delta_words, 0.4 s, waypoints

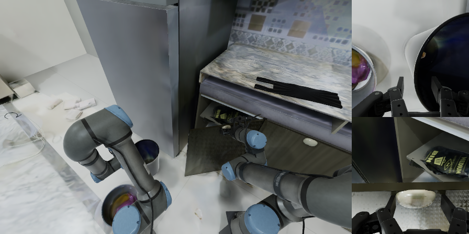R 315 760 628, -12 65 75, 99 0 16, 72. L -353 1070 581, 13 97 19, 55 -22 81, 46. Camera 1410, -1 72 70, 100 2 0

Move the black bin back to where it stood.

R left 6 up 1 away 69 cw 15 close 1 L right 7 down 44 away 7 tipaway 0 close 4
